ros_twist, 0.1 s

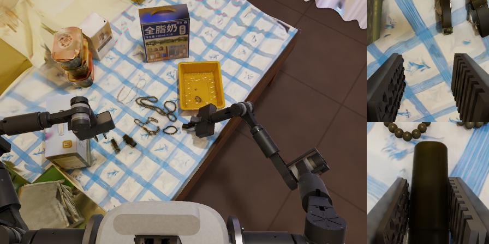R 568 -77 33, 8 64 -76, 99 -13 0, 22. L 438 295 201, -1 0 -100, 41 -91 0, 29. Camera -31 -48 1345, 43 1 -90, 1 -100 0

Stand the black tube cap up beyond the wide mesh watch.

right_twist: {linear: {x: -0.010, y: 0.010, z: 0.055}, angular: {x: 0.00, y: 0.00, z: 0.00}}
right_gripper: {position: 0.017}
left_twist: {linear: {x: 0.000, y: 0.000, z: 0.000}, angular: {x: 0.00, y: 0.00, z: 0.00}}
left_gripper: {position: 0.030}
